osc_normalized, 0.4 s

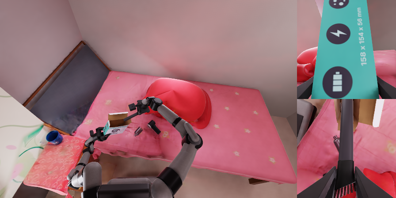R 507 -35 353, -1 37 -93, 93 33 13, 26. L 444 216 187, 25 -89 38, -94 -32 -14, 56. Camera -41 -69 1214, 62 -3 -79, -3 -100 2

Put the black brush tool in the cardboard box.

[-0.028, 0.117, -0.068, -0.039, -0.015, 0.008, 0.54, 0.000, 0.000, 0.000, 0.000, 0.000, 0.000, -0.16]
